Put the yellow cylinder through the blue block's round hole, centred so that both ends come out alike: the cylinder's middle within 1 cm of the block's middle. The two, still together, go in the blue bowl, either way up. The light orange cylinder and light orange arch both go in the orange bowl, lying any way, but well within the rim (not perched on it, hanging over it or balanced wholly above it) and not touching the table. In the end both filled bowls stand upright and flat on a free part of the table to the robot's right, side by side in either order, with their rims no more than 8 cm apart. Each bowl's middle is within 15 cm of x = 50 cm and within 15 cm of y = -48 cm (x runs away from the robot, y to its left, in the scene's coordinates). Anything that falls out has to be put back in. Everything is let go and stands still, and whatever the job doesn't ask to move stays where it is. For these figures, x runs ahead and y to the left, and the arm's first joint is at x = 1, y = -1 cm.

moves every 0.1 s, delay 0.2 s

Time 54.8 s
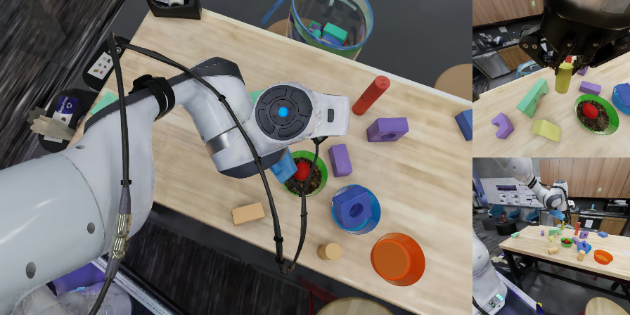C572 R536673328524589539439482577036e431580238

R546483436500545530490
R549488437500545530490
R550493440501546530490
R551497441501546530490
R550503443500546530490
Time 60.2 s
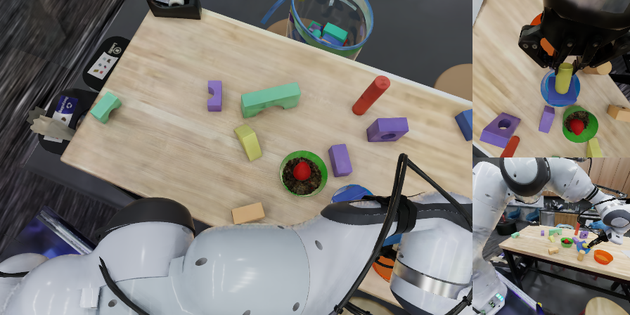C572 R575701272478589540589501545036e474607242

R499499496497502498490
R500499495498502498490
R500500496
R499499498
hold
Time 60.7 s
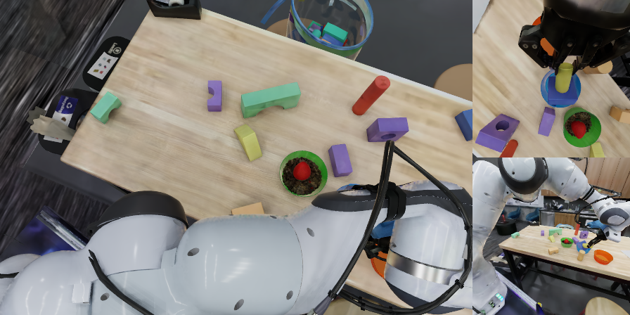C572 R575701272481591536589501545036e472606244

hold
hold
hold
hold
hold
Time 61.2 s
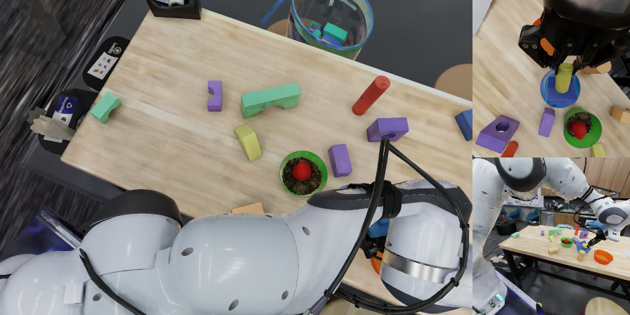C572 R574701272482592536590500544036e471605244

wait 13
R501501502498500499490
R500501503495500498490
R499502505492500496490
R497502508489500495490
R494503510489500495490
R490504510490500496490
R488506511492501496490
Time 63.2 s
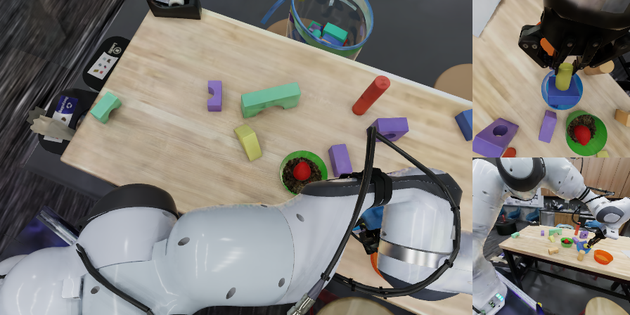C572 R575702273485595529589500545036e470604246

R487509510494501497490
R488509509495501498490
R488508507496501498490
R490504504497501499490
R492501500
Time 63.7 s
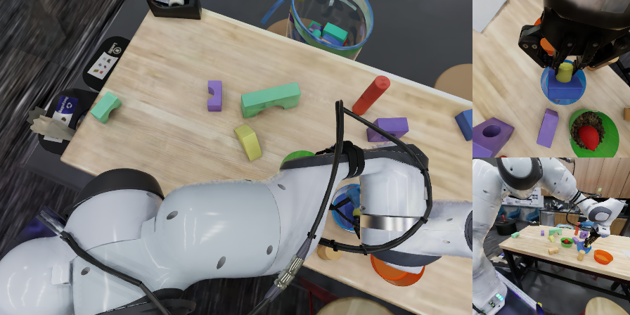C572 R573705279489598519589501545036e467603251

R493499498499501499523
R494499497500501500523
R494498497500501500523
R494498498500501500516
R494498499500501500506
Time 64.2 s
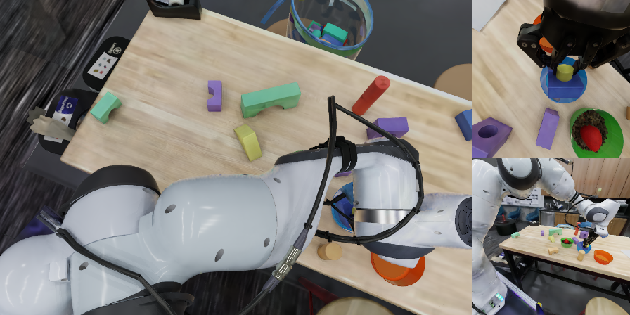C572 R573707280490598518589501545047e466603252

R495498500
R497499500
hold
hold
hold
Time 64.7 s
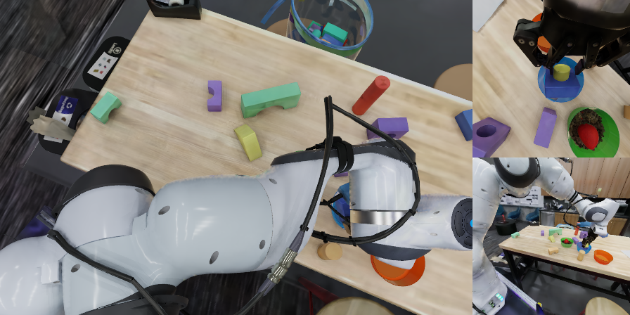C572 R571706279490598518590501544058e464602251

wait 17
R502494498
R503487496
R503477493
R502470491
R490468493502492504500
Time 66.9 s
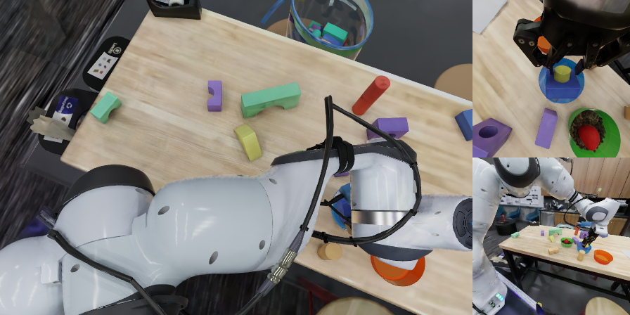C572 R572705279491598517590500544058e464602251

R479468496503486506500
R462472501504473509500
R450477505506464511500
R440482510507456513500
R435486512508452514500
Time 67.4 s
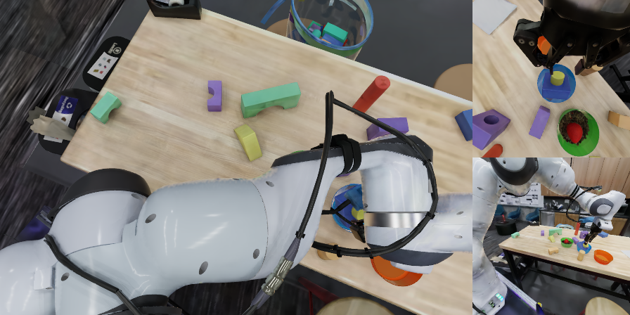C572 R569696277485598516582503557058e464600250

R433489512508450514500
R432491511508449514500
R432493510509449514500
R431494509509450515500
R432497507508453514500
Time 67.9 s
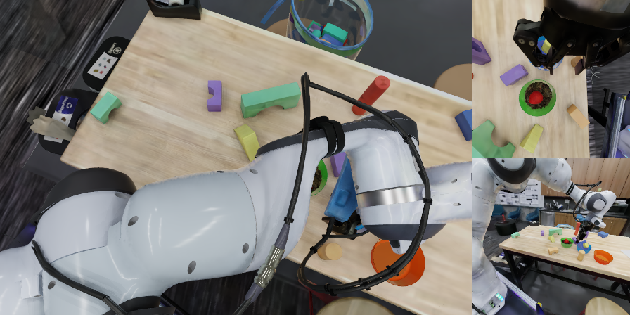C572 R548694282463593506536509593058e461598249

R435499505507457513500
R441506502506466510500
R446512498505475508500
R457513494504484506500
R468512492504491503500
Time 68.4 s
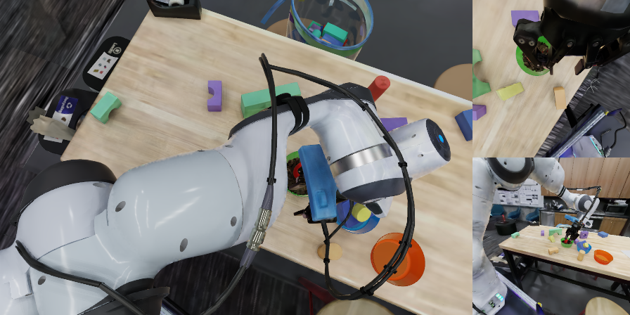C572 R529697286451586488484504599058e458597251

R479506493504495501500
R485501495503497500500
R488496497503497500500
R489495498503497500500
R490495499503497500500
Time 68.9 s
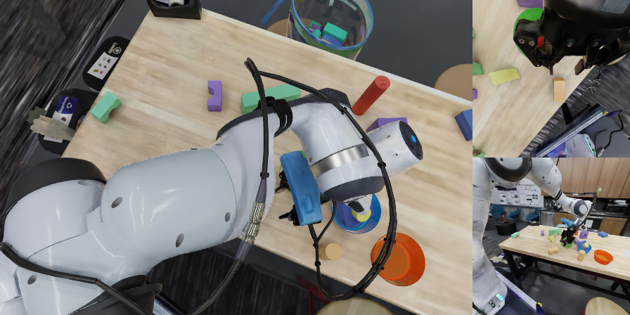C572 R522701284449584485476502597058e456595251

R490496499503497500500
R491496499
R494497499
R497498499
hold
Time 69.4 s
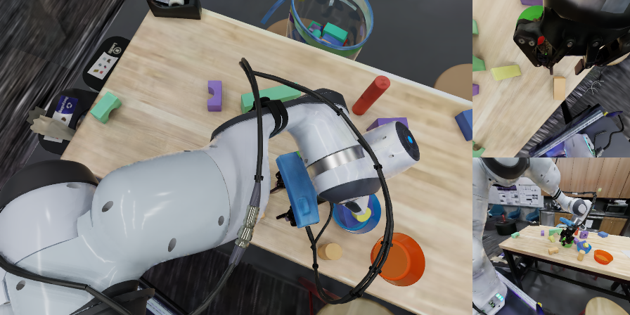C572 R520700284449585486473500596058e454594250

hold
R502502500
R502502500
R502502500
R502501500
R502501500
R502501500
R502501500
R502501501
R502501501
R502501501
R502500501
R502500501
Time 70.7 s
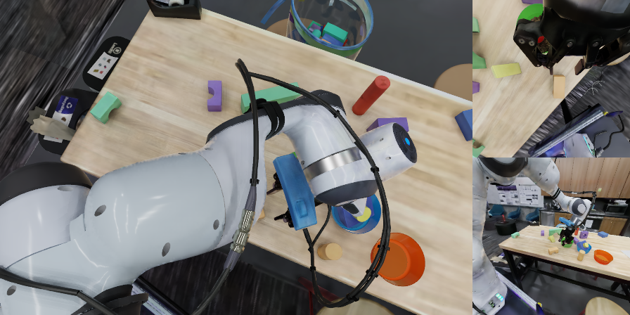C572 R519700283449585486473500596058e453593249

R502499501
hold
hold
hold
hold
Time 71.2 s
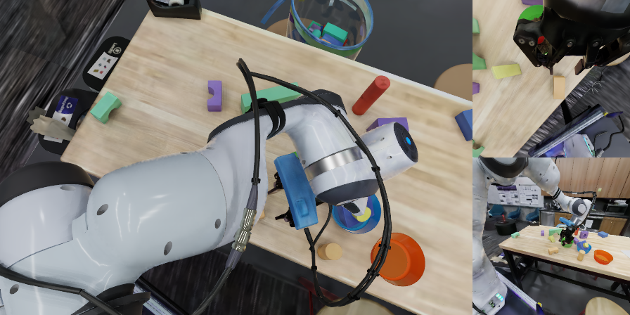C572 R520700284449585486473500596058e454593250

hold
R496507500
R493515501
R487527500
R482536499
R477538496
R475536495
R477528495
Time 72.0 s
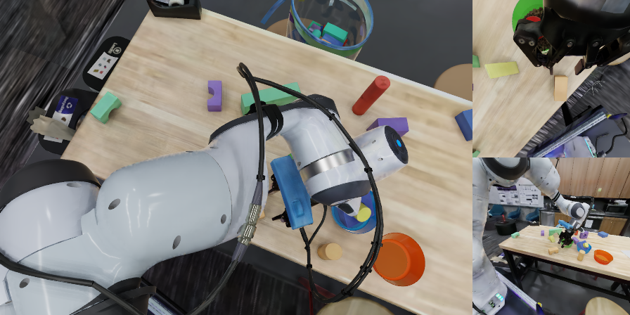C572 R517707284449585485472500596058e455594251

R480521496
R485511498
R489505500
R492500501
R493499502
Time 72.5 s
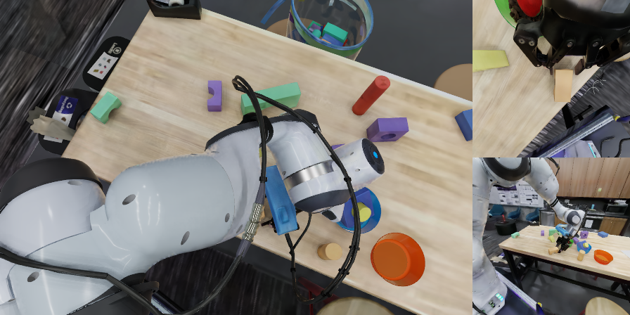C572 R512717282448584484472501596058e455594251

R493499502502501499460
R493499502502501499460
R493498502502501499460
R494497501501501499460
R496497499501501500465
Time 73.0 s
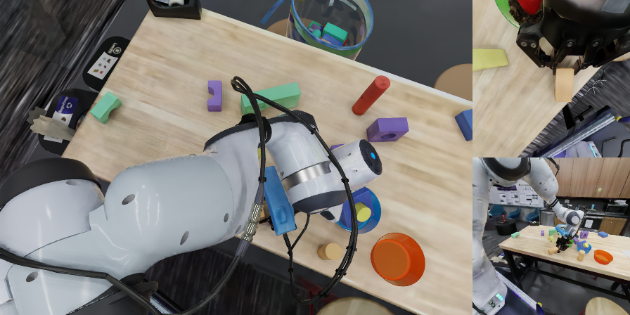C572 R512717282449584485472501596041e454594251

R498498499500501500464
R500500499500501500464
hold
R502501500
hold
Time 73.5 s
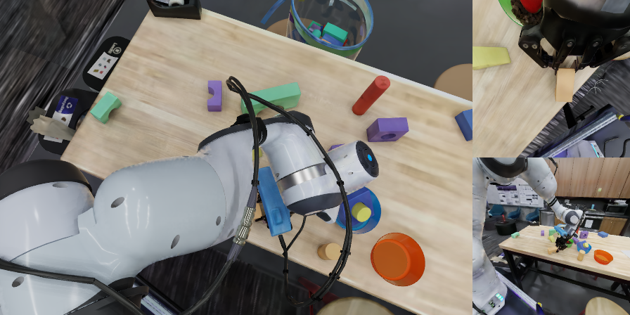C572 R510716282449585486473500596036e453593250

hold
hold
hold
hold
hold
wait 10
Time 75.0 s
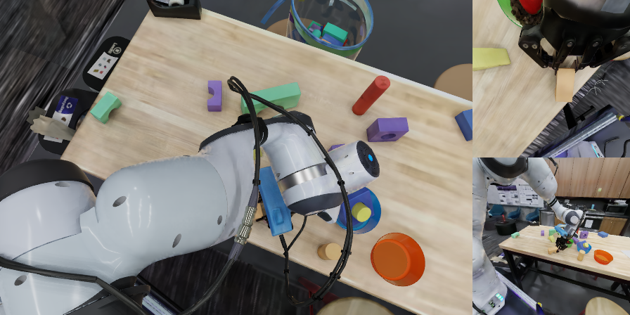C572 R511717282449585486474500596036e453593250

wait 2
R499491499
R499483499
R505462497503497497490
R510444495507494494490
R525427489515487487490
R536418483522481481490
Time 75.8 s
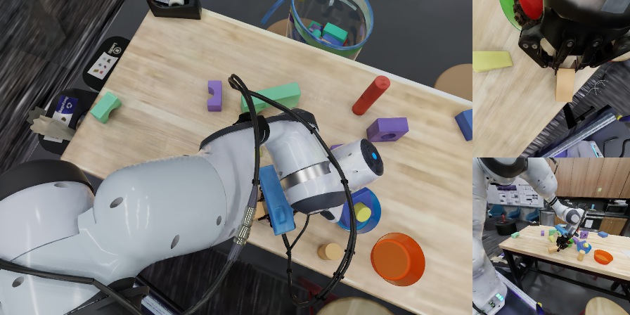C572 R512713283450586487473499596036e452592249

R546418477528477476490
R552423474531475473490
R558436472533473471490
R562448474535472470490
R569466474535472470490
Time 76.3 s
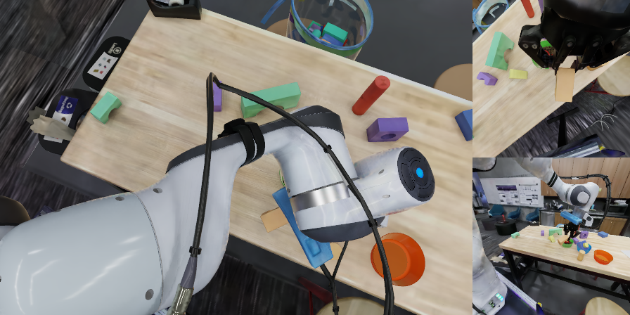C572 R531684278473596506449481584036e441583237

R576479473535472470490
R582493472533473470490
R590501472531474470490
R596509473530474470490
R598515474529474471490
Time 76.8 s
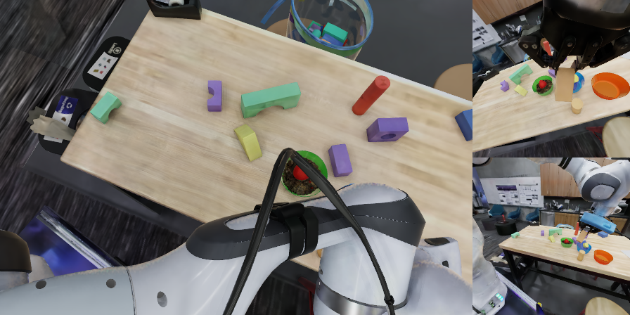C572 R556670269499588547417473548036e442583230

R591520477527475474490
R585523480525477476490
R567531486519481481490
R552536491515485485490
R534533497509490491490
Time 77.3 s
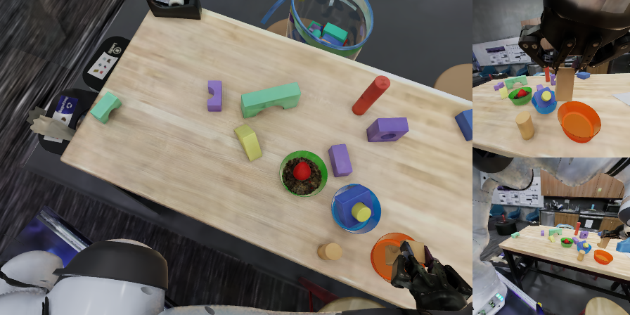C572 R586674259507563577402492516036e467598228

R521525500505494494490
R512511501503497497490
R507500501502498498490
R504495499
R503494498
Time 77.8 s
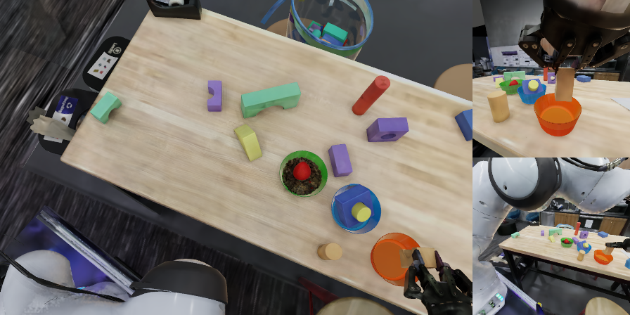C572 R596687257504556583400500506036e481613224

R502497497
R501498497
R501500497
R501500498
hold
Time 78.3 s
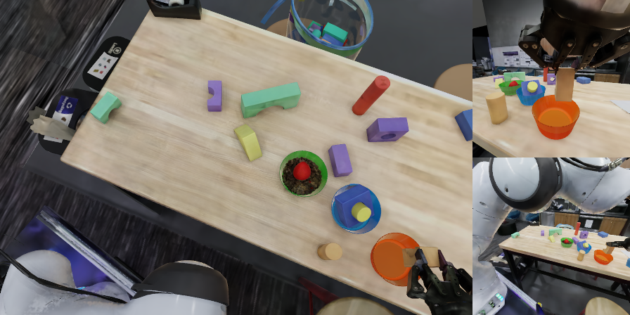C572 R597685257504555583400500505036e481613223

hold
hold
hold
hold
hold
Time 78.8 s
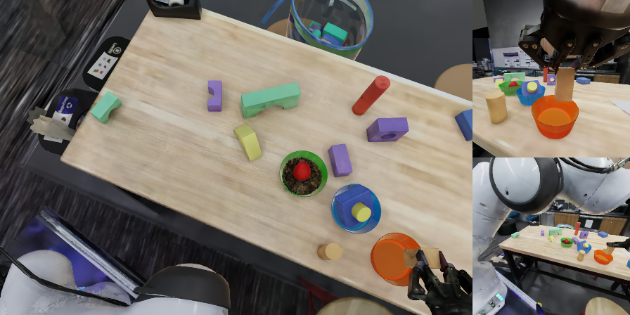C572 R597685257504554584400501505036e482614222

hold
R500506501499500499490
R500512502498500499490
R501522502
R503531502
R504536502
R506538502
R506532501
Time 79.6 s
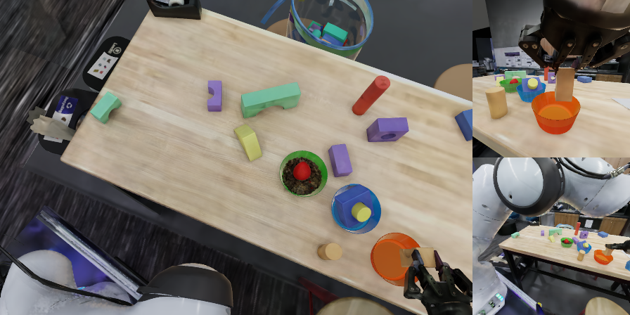C572 R596690257503554584400501503036e483616222

R506526501
R507518500499503499490
R507513500499503498490
R507508500499503498490
R507504500500503498490
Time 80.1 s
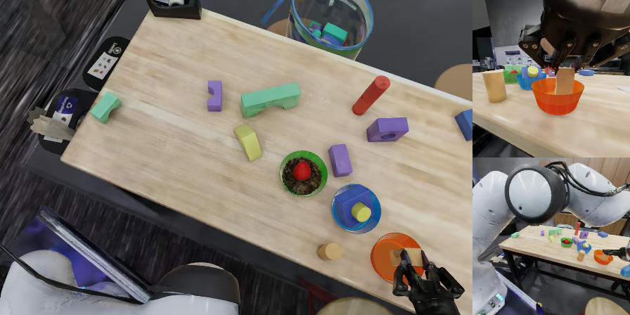C572 R596701258502555583400500503036e485620223

R506502500
R506502500
R506502500
R506502500
R504502500499502499520
R502502500499501500520
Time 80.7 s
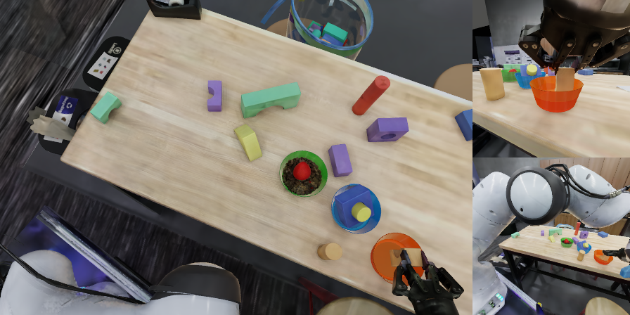C572 R597702258503555583400501503036e486620223

R500501500500501500520
R499501500500500500514
hold
hold
hold
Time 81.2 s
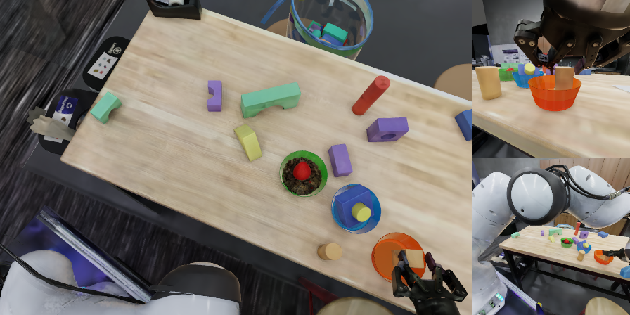C572 R598703258505555583400502505056e486621223

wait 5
R499493497
R499487494
R498477489
R497469485
R488467486495505504500
R478470489491509508500
R462476497483518514500
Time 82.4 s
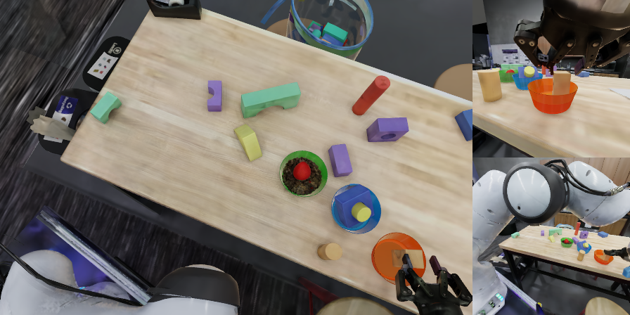C572 R599698255507555583400503506057e484618223

R451480503476525518500
R440481509471531521500
R432480511470534522500
R427480509470536522500
R428481505471536520500
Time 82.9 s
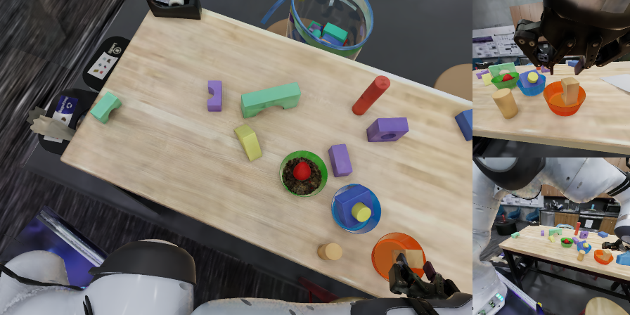C572 R590691255514575565405491530057e470601229

R445486500479528514500
R451487499480527513508
R466491494486521509508
R464490494482525511506
R463490496480526512500
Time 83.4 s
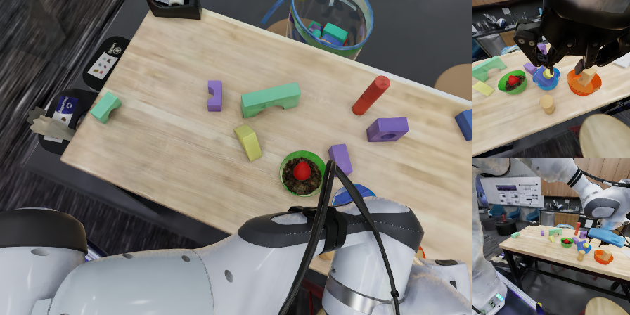C572 R569686260512594532424488564061e449586235

R459490499478528514500
R464500501482524512500
R472511498485520509500
R484516492490513506500
R491517489493509504500
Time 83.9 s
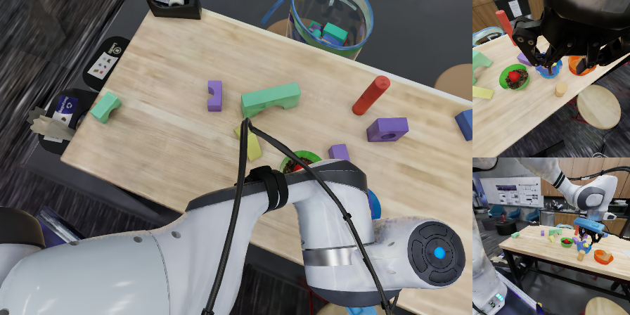C572 R556686262504600507446496584064e442583235

R498510489495506502500
R502504491496505501500
R504500492497504500500
R504498493497503499500
R504498493497503499500
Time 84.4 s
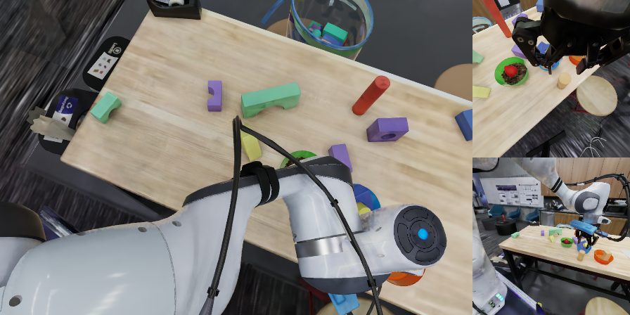C572 R552691261499600503452497588064e442583236

R504498493497503499500
R504498495498503499500
R503498498
R503498500
R503498501
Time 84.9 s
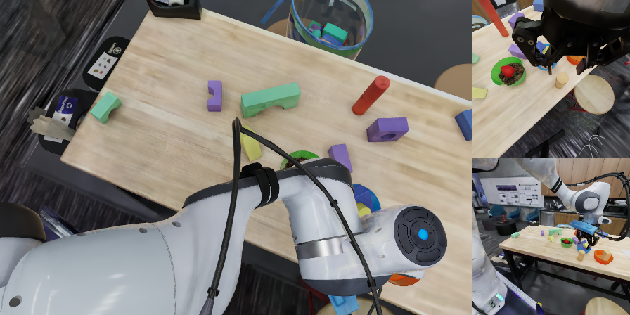C572 R553691259500600501454499589064e442583236

R503498501
R502499500
hold
hold
hold
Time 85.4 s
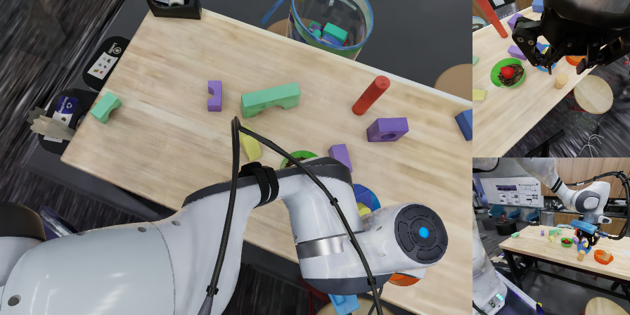C572 R553690259500600500455500589064e442584236

R502506499
R502512497
R503524497
R502535497
R500540498
R498540500
R497531501
R496523501503498501500
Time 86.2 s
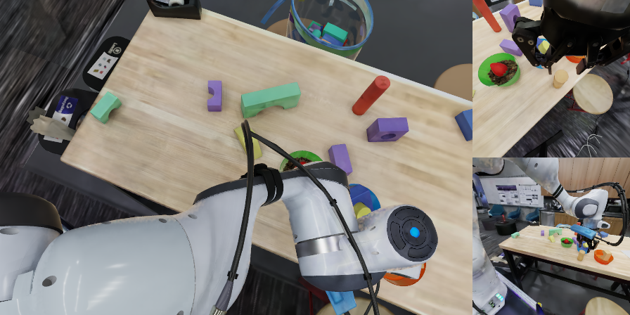C572 R554699258501600498456502590064e445585239

R496513502503498501500
R496507503503498501500
R496504503503499500460
R496503503504499500460
R496503503504499500460
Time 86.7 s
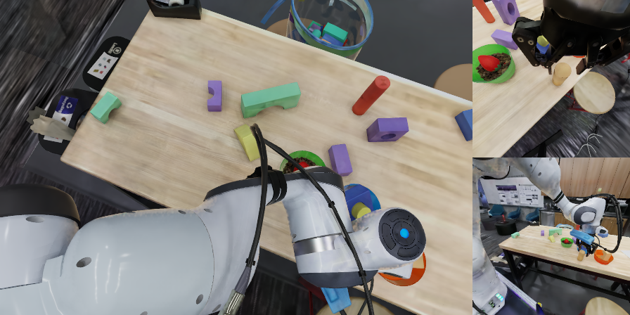C572 R554705257500600497455503589063e448587241

R495503503503499501460
R496502502503499501460
R496501501502499501463
R496501501502499500463
R496501501501499500463
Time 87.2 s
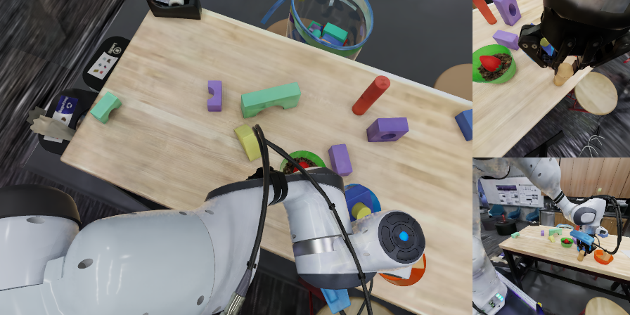C572 R554706258500600499455501589037e448587241

R496501502
R497501502
R497501501
R498501500
hold
